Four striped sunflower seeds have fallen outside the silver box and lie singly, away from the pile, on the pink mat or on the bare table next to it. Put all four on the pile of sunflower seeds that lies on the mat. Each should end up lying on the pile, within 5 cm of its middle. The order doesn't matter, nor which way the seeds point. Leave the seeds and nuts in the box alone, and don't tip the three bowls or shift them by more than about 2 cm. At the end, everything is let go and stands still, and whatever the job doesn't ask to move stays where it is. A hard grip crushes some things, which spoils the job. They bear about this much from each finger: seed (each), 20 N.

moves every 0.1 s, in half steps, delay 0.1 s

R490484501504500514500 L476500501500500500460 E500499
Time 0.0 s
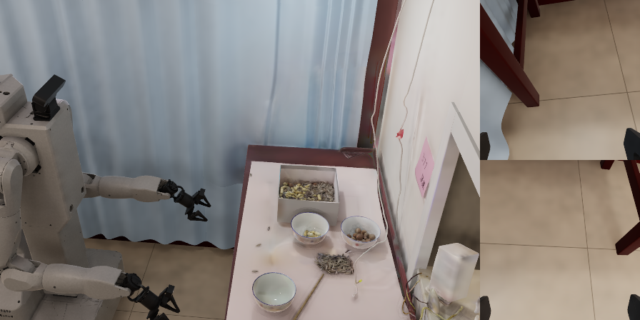C535 R442908558576562479487483402089e294875589 L465902705580560496485514402089e312875718 E500529

R481468510507502525500 L451500496500500500460
R483460510507502521500 L429502495500500500460
R493462509505500511500 L415514495498500502480
R493476509505500507500 L419512496
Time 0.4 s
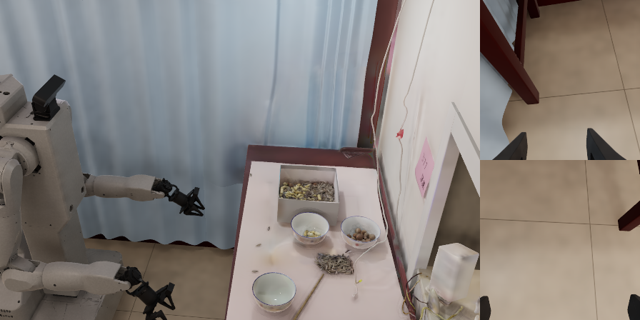C535 R437904559566573481488485402089e294874588 L457900705580559496484514402037e305874719 E500529

R485486506503500508500 L421506498
R489486505501500510500 L451498494
R487480506502500512500e495442287 L447494495e448488501
R487476508503500512500e502442246 L441492493e444504503
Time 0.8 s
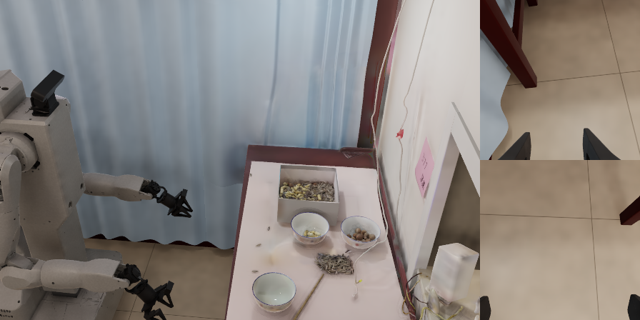C535 R435903559563575482488487402089e294870584 L444903706579561496484514402035e292869720 E500529

R478474503502498516500e508440229 L429494493e428510503
R469466492501500520500e515422238 L417518496
R461462491501500524500e520408260 L417524498
R453456494502500530500e531394266 L419512496
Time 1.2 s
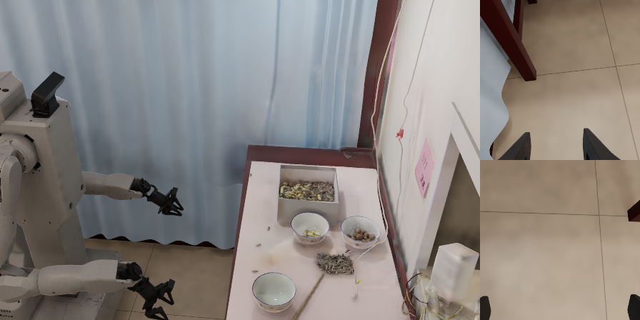C535 R436902562562577485488490401089e294867567 L432901706580560495484513402035e281867721 E500529

R447458497505500536500e538386279 L423502496
R443460495505502538500e543386301 L425504497
R442456491503502538500e547384317 L421508498
R444452487503502540500e552386336 L419508498
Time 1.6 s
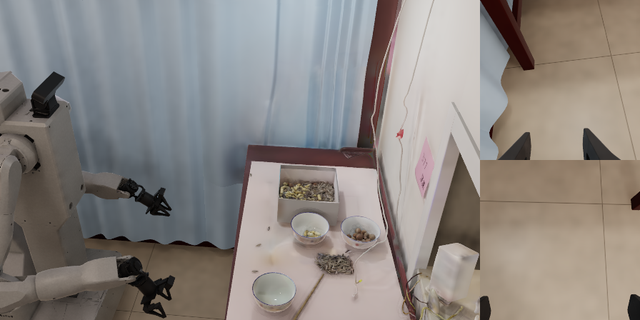C535 R433897563556582487488492401089e297858548 L418901705580560495484513402035e267862722 E500529

R448452486503502538500e551394360 L423506498
R452450488502500534500e557360360 L421506496
R460448489502500530500e596278318 L419506496
R468450486502502528500e605264329 L421502496
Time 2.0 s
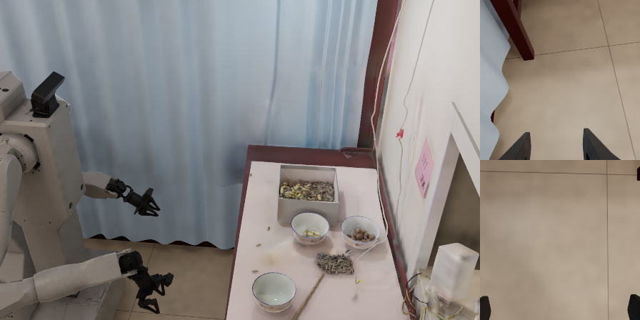C535 R427892565543590490490494401089e304845530 L405901706580559496484514402035e254855722 E500529

R467448478502504528500e613256341 L419500494
R458446469502508532500e612248353 L421498494
R449446464505510536500e606246366 L425498495
R440442455503514540500e603240374 L421494496
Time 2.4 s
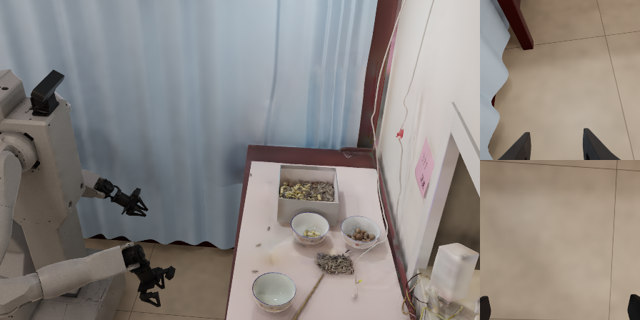C535 R427888570538592495495496400089e314830518 L389902706580560495484514402035e240843723 E500529

R435436446504516544500e598234383 L421484496
R430432438504518548500e593230389 L423478496
R429410432505520552500e596210395 L445476495499498506500
R430388428505522554500e592196402 L469470496499498510500
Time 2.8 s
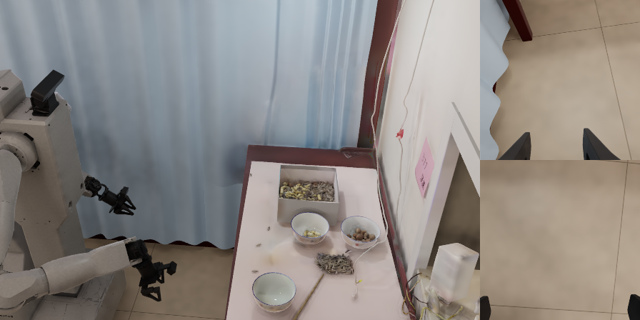C535 R427885573534594497498498400089e321820513 L375899706579562496484514402035e231834723 E500529

R432392422505524552500e579214411 L491476495499498506500
R433398418504524548500e566234417 L501482496
R434406412502526544500e553252425 L499496496
R436370407503522540500e529246426 L494456497497498504500
